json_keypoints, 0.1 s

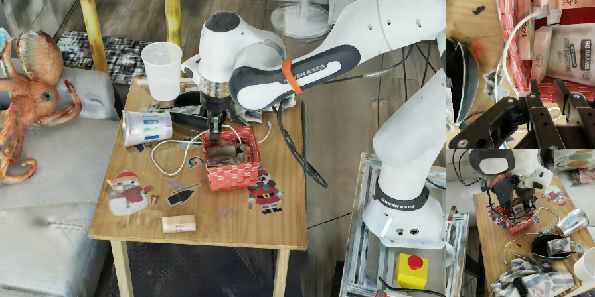R 467 94 106, 8 -8 -99, -29 95 -10, 23. Camera 173 1081 1066, 19 -69 -70, -96 -26 0
{"arm": {"points": [457.4, 102.8, 225.3, 473.8, 72.9, 108.2, 461.2, 114.3, 103.9]}}

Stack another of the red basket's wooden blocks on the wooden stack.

{"arm": {"points": [442.2, 105.0, 199.2, 469.7, 69.7, 85.7, 457.6, 111.0, 78.3]}}
